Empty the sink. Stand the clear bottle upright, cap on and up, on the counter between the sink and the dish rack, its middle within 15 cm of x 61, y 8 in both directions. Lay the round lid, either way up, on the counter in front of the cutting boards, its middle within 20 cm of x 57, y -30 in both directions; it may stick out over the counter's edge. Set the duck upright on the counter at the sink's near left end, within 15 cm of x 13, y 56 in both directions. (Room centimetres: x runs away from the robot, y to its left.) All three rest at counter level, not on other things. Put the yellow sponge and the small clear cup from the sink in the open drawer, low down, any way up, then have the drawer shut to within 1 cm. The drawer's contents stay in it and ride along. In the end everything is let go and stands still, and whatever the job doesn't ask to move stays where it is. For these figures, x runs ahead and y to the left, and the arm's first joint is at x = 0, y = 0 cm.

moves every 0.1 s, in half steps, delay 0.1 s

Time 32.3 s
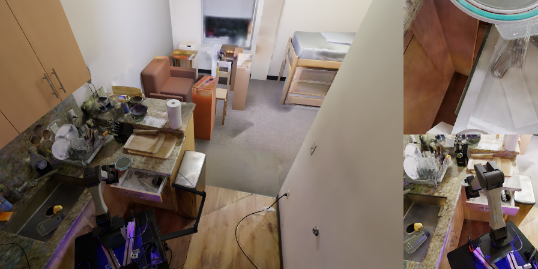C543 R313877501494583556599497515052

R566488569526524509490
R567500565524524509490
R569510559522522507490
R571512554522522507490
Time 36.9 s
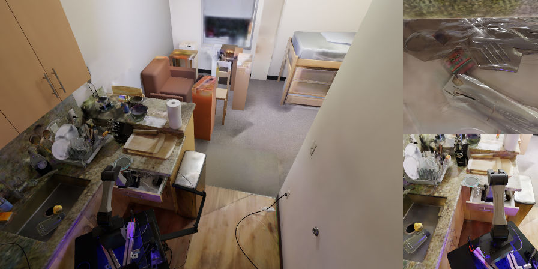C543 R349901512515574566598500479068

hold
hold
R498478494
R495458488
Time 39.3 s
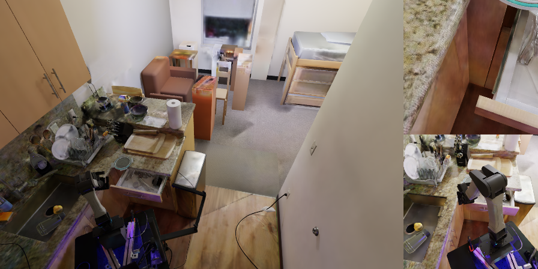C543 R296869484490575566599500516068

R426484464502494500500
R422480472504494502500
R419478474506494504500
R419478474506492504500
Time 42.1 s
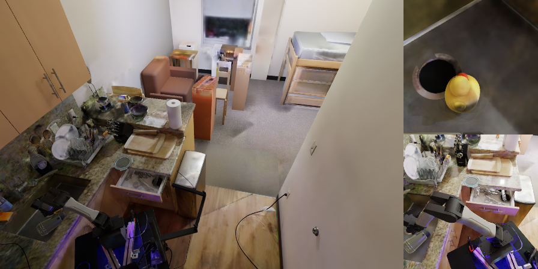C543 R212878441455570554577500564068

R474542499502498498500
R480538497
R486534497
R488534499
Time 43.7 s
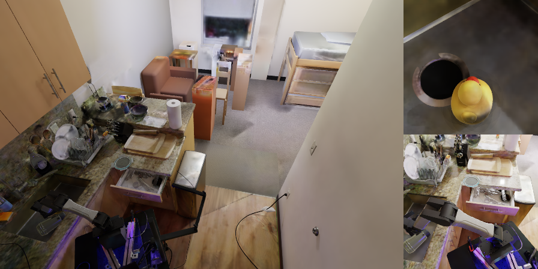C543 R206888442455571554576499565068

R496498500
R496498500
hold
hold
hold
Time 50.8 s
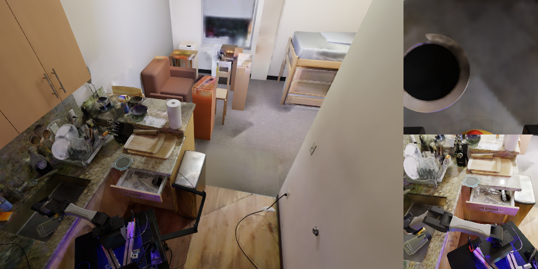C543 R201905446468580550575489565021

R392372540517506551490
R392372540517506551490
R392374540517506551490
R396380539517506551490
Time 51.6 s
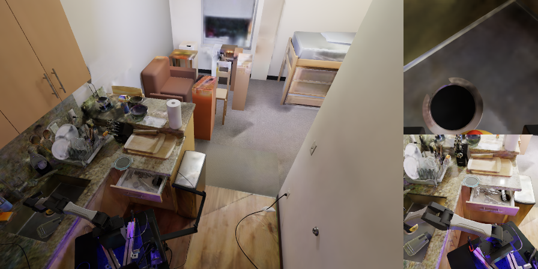C543 R191883447457572555577497564021

R483458405503492510490
R496482414502494504490
R510492423502496500490
R510486427502496502490
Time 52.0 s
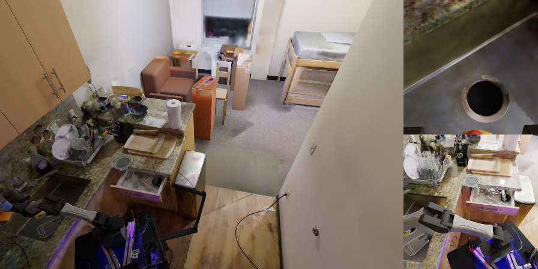C543 R188871430451570552572499569021

R509478431502496504490
R504470428502494506490
R500468426502494508490
R502474418500494508490
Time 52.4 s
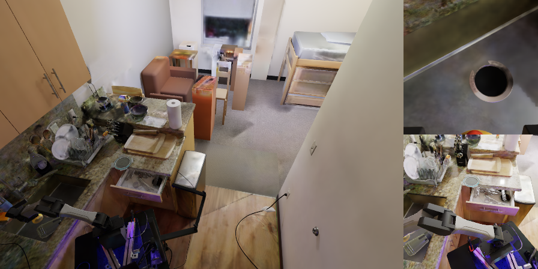C543 R191865420452571551570497571021

R504480414500494508490
R508486415500494506490
R510490417500494506490
R510490419502494506490
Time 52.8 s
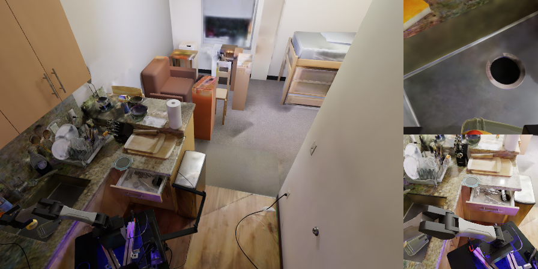C543 R194859406449571548567498575021

R510490419502494506490
R510494415500492508490
R512498413500492508490
R512502413500492508490
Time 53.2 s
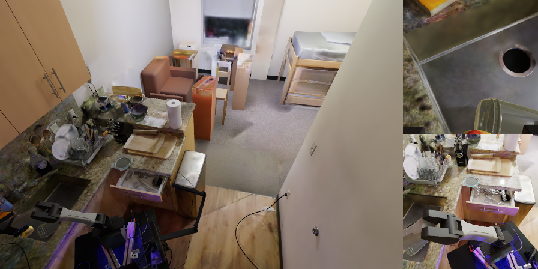C543 R197855392447571545562497578021

R510516415500494508490
R508526421501494510490
R509534431500496508490
R501532448499496510490
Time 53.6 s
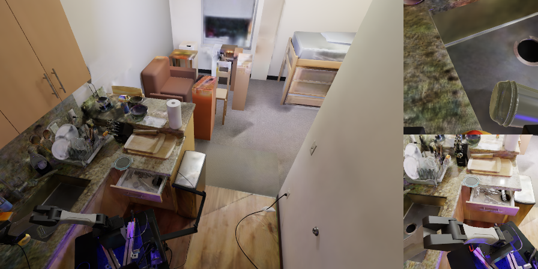C543 R201854378444571542558497581021

R490536466499500512490
R485544481499500512490
R480544491499502512490
R478546491499502512490
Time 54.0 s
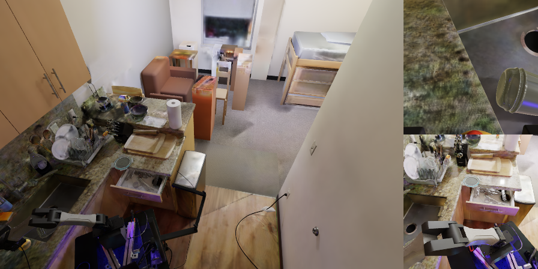C543 R204857372444572541556496583021

R478546491499502512490
R480554491499500510490
R484560493500500508490
R484566493500500508490
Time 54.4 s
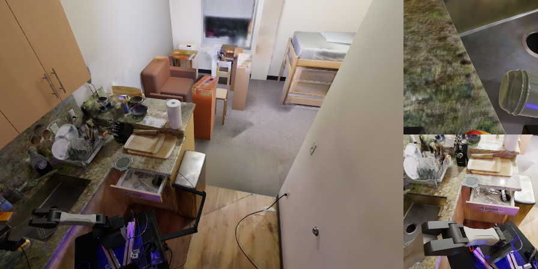C543 R203857372442571541557498582021

R486570493500500506490
R486568495
R488566495
R490564495
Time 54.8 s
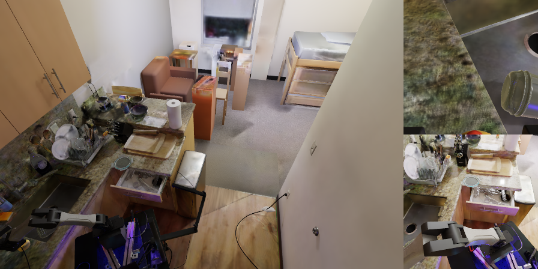C543 R202858372442570541557499582021

R490562495
R490560495
R490560495
R492556494
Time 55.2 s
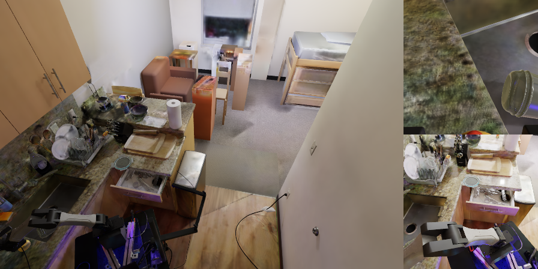C543 R202860372442570541557499582021

R490536497
R484508495498500508490
R486506493496498506490
R490506495496498504490
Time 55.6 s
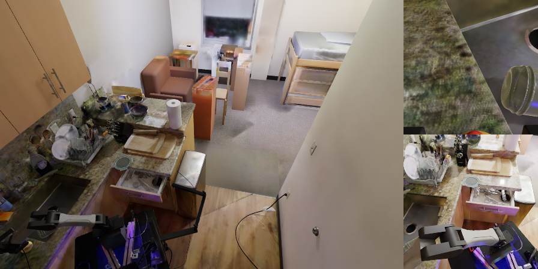C543 R202865372442569543557497582020

R494506496
R498506498
R500506498
R500506496
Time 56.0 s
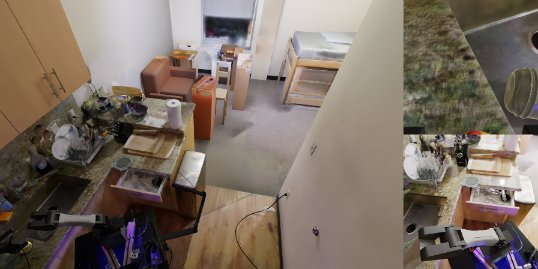C543 R201865372440568543557499582020

R500506498
R500504498
R500504498
R500504498
R502504498
R502504498
R502504498
R502504498
R502504498498500498540
R502504498498500498540
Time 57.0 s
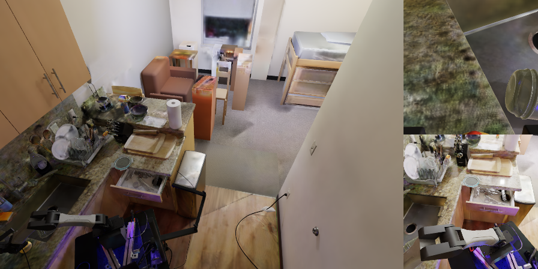C543 R201865372440568542557500582025

R504504500500500498533
R510500505504502496512
R514502509506502494500
R514502509506502494500
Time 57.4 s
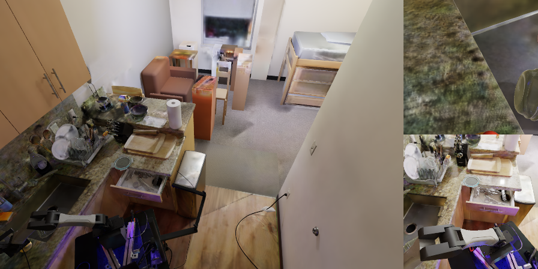C543 R199865370438568539556503583063

R514502509506502494500
R522484501506502494500
R530466494504502496500
R539436486502500496500
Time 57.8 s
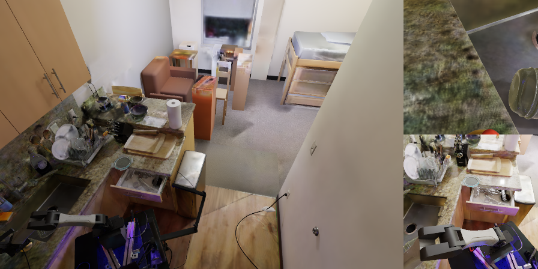C543 R201866372440569541557500582063

R541404484
R532382502500500504500
R517370527500502508500
R508382548502504508500
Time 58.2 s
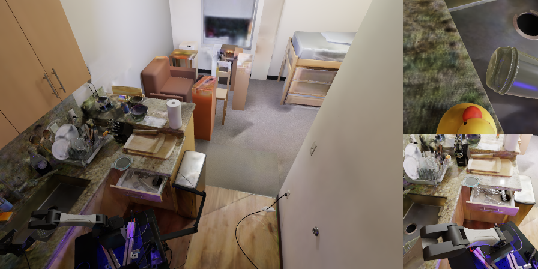C543 R212864372449574544556490582063

R508418572506506504500
R508448586510506497500
R509464590512502493500
R502468586512500495500
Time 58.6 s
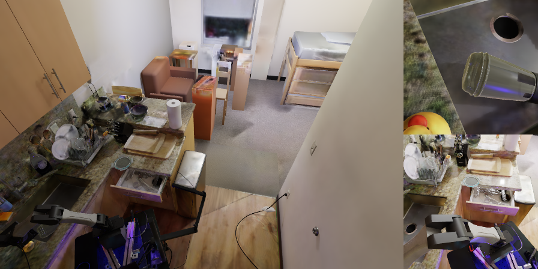C543 R217859383456576548559484579063

R494470582510500497500
R490472581510498499500
R486478579510498499493
R486488581512498497493
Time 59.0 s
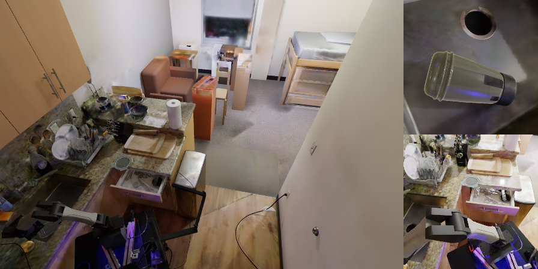C543 R221861397466577553560474576060

R484496581512498495487
R486506583512498495487
R484510585514498495487
R480504585514496497487
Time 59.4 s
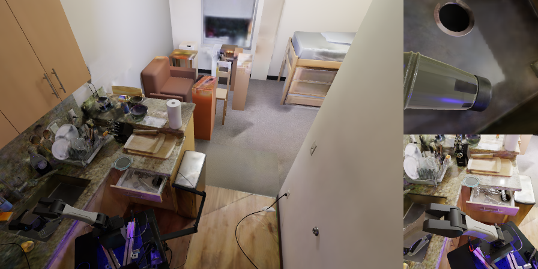C543 R224866410475579557559466573038

R474500585514496499487
R470498588516496501487
R465496590516498503493
R463494594518498505491
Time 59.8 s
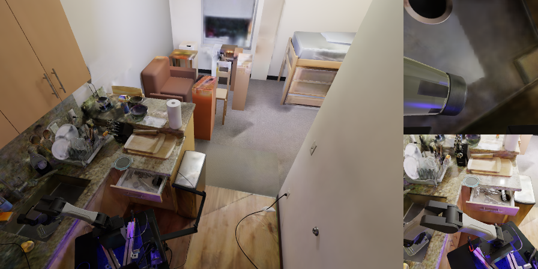C543 R229872423485579559555457572012

R463490598520498505494
R465488600520498505493
R467488602520498503500
R467488602522496503500
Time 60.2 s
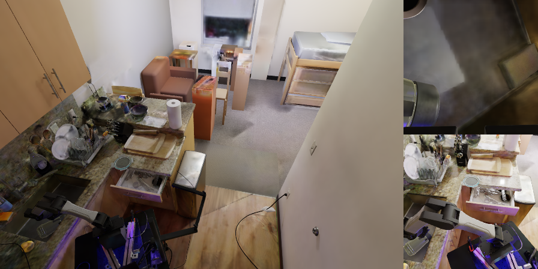C543 R231878435493579561552450570000

R469488602522496503500
R471490604522496503500
R471492604522498503500
R471492606524498503500
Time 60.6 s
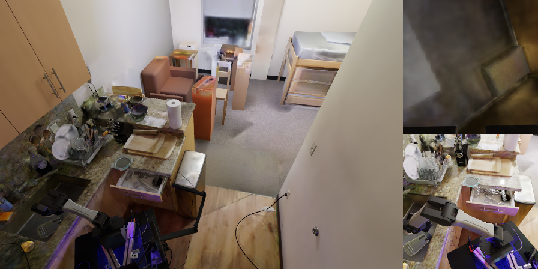C543 R234883448499577564548444567000

R473494605524498503500
R475494605524496503500
R477496605524496503500
R477500603524496503500
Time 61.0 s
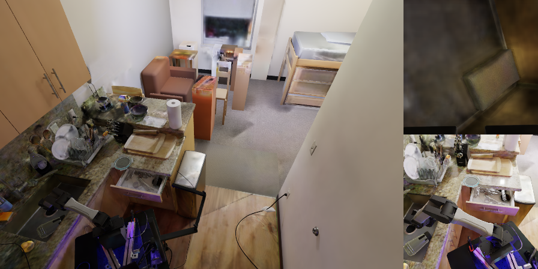C543 R238890461505574567544438565000

R475500597524496505500
R473498590524496507500
R470490578522496509500
R465486564521496511500
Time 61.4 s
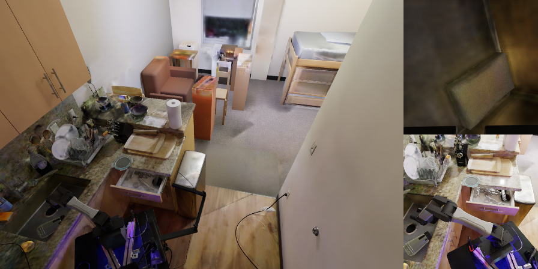C543 R242897472510572569541434563000

R463482554521498513500
R460480548521498513500
R462480544519498515500
R464478542519498515500
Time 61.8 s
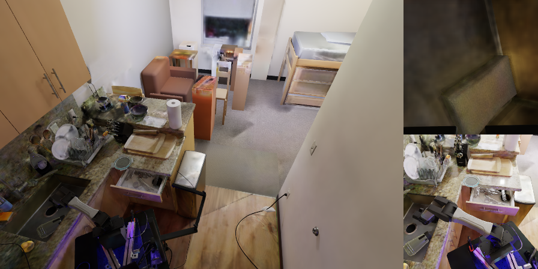C543 R242902475510571570539433563000

R464476542519498515500
R466476542517498513500
R468478540517500513500
R466476540517500513500
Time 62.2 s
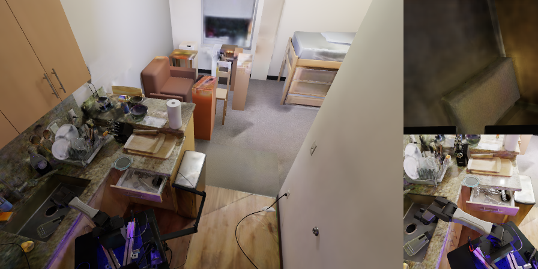C543 R243904476510570570539432563000

R464468538517500515500
R460462536517498515500
R458458534519498515500
R460458532517498515500
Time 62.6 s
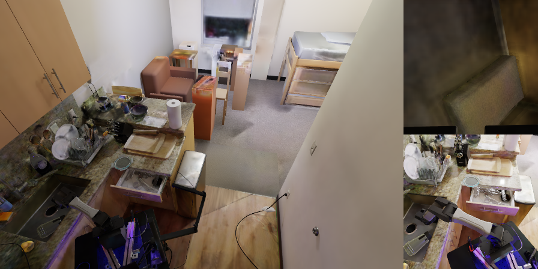C543 R244906477510570570538432562000

R460458532517500515500
R462460532517500515500
R463462530515500513500
R469466524513500511500
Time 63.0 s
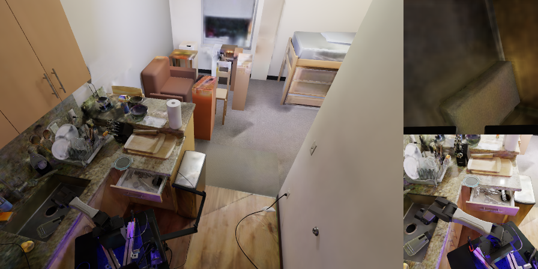C543 R242905479509569572539431561000

R479474517508500510500
R488482509504500506500
R494486504
R496488502
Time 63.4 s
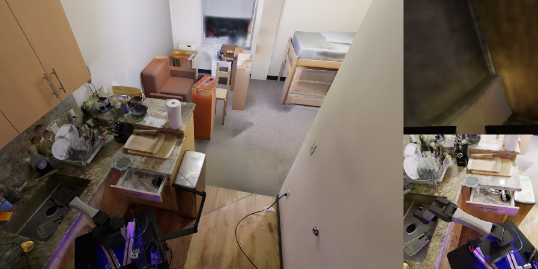C543 R239903481506566575542430558000

R496488500
R496490500
R498490500
R500494498
R502500496
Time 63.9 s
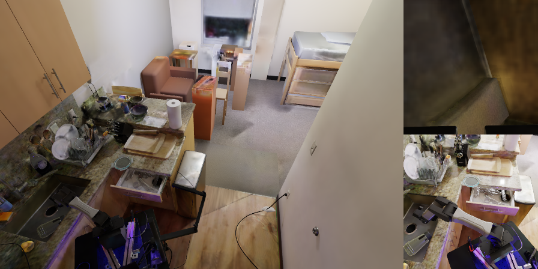C543 R238901482505565576543430557000

R506506496
R508510494
R506508496
R506508496
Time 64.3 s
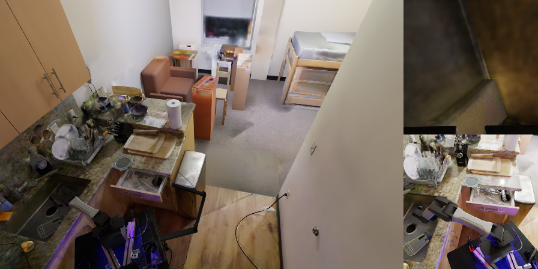C543 R238900482505565576543430557000

R506508496
R504508496
R504508496
R502506498
R502506498
R500506498
R500504498
R503508528
R505512558500502500500
R503512558
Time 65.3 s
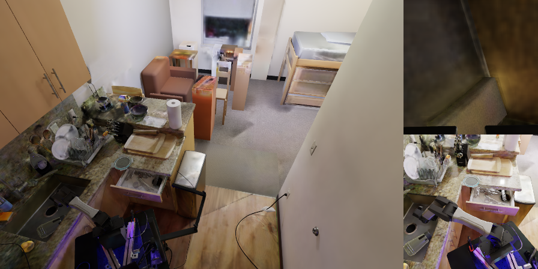C543 R239900483506565575543430557000

R509528562
R516546547498500496500
R514560537496496494500
R509556526496496494500
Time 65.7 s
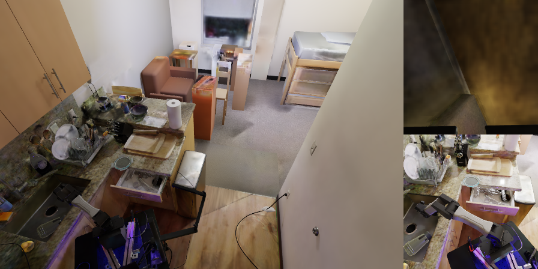C543 R240901493507564576546430554000

R509546514496496496500
R506538506
R506536502
R506540502
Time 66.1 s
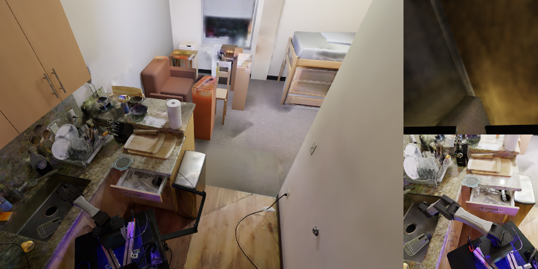C543 R242905496508565576545430555000

R508542500
R512544499
R514544499
R512542499
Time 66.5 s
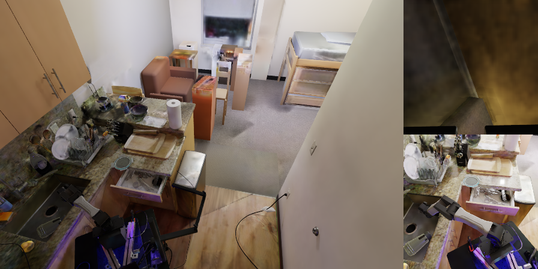C543 R242907496507565576545430555000

R514544497
R516548495
R516544495
R514540495
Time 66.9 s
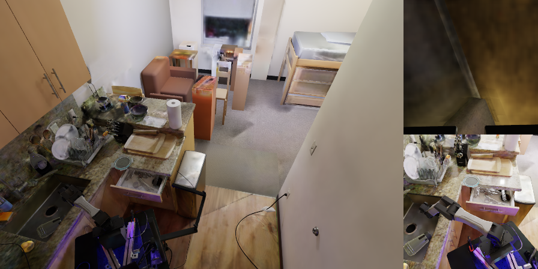C543 R242909497507565576545430555000

R512536495
R512534495
R514534495
R514534495
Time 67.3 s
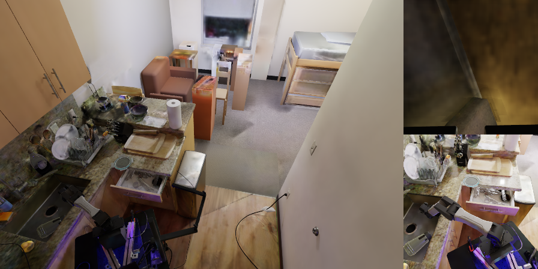C543 R242909497507564576545430555000

R514532495
R512526495
R512522493
R512520493
